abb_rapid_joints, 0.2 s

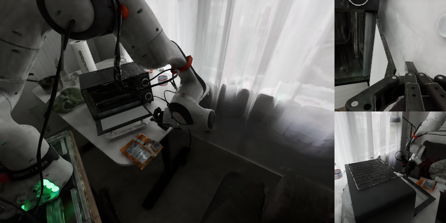R joints -14 44 -4 -110 51 99 110, 461 48 35, -25 87 -43, 11 -42 -90, 0. Camera 197 -503 565, 42 65 -63, 81 -59 -7
MoveAbsJ [-13.9,44.3,-4.4,-110.1,51.4,98.6,110.3], vmax, fine, tool0;
g_MoveTo 0.0;

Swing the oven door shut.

MoveAbsJ [-14.1,44.5,-4.2,-110.0,51.9,98.5,110.0], vmax, fine, tool0;
